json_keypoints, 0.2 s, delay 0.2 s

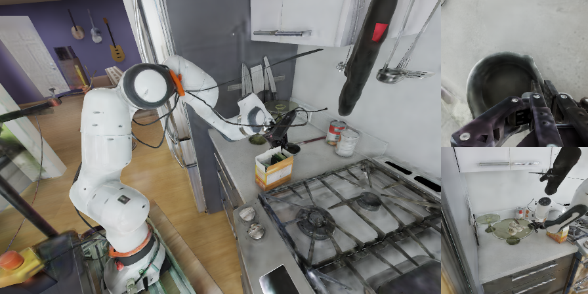R 702 -127 51, 37 -41 -83, -93 -11 -36, 8. Camera 50 -480 589, 50 66 -56, 75 -65 -10
{"arm": {"points": [657.6, -77.2, 151.2, 715.2, -125.2, 56.4, 689.7, -128.2, 46.4]}}

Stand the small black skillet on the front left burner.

{"arm": {"points": [652.6, -76.9, 162.1, 704.8, -127.3, 65.9, 686.2, -129.0, 58.8]}}
